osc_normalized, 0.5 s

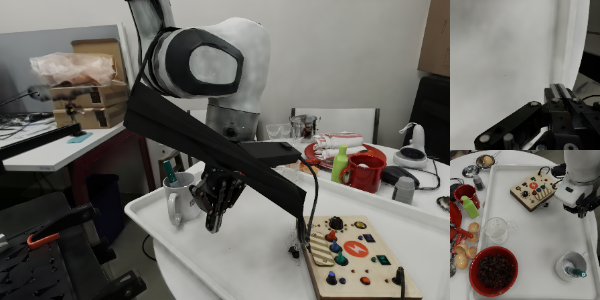R 375 -54 95, -30 1 -95, -95 -8 30, 0. Camera 161 -367 399, 58 71 -38, 75 -65 -7

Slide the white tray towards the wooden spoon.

[-0.002, -0.006, -0.252, -0.008, 0.005, 0.003, 1.00]
